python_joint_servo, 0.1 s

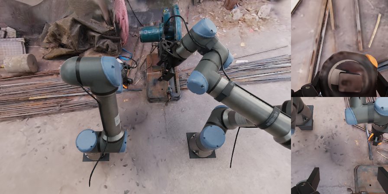R joints -37 -63 -110 -72 108 -34, 281 -47 530, 0 50 -87, 100 -1 0, 87. L joints -91 -116 -129 -10 85 16, 509 171 86, 24 -9 -97, -32 -95 1, 77. Camera -196 35 1200, 46 -2 -89, -3 -100 1
right.servo_j([-0.642, -1.105, -1.921, -1.254, 1.877, -0.586])
right.gripper.move(0.087)
left.servo_j([-1.580, -2.033, -2.256, -0.180, 1.492, 0.287])
left.gripper.move(0.077)

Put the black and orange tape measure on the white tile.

right.gripper.move(0.088)
left.servo_j([-1.557, -2.175, -2.004, -0.289, 1.544, 0.098])
left.gripper.move(0.037)
